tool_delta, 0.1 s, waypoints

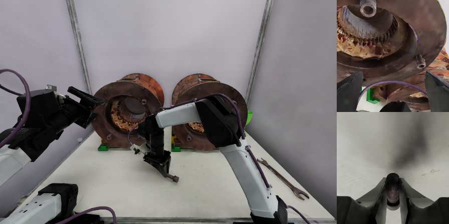R -17 470 458, -2 100 -1, 45 2 89, 13. L -280 184 508, 8 -5 100, 55 -83 -8, 73. Camera 500, 0 37 93, 100 0 0

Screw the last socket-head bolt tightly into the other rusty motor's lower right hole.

R520492461512534551487 L496552493487469467501
